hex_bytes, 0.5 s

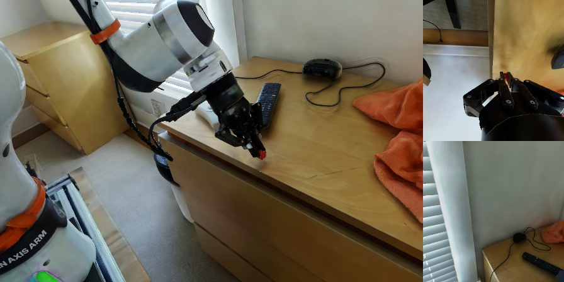R 31 408 463, 40 83 -39, 69 1 72, 14. Camera 435, -10 62 78, 99 17 0

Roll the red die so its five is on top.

83F80284F7F8800804FF0
